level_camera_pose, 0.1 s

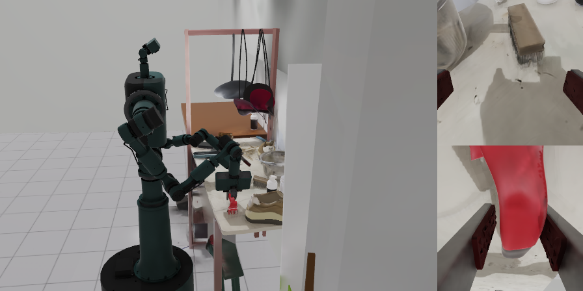R 58 823 1573, -4 93 38, -99 0 -12, 27. L 133 782 1801, 76 58 -30, -47 17 -86, 79. Camera 855, 0 34 94, 100 0 0
R514706643496593538401500488027 L533695700576558470453517414079

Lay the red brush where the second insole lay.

R514706643496593537401500489000 L537697691580556478459523412076
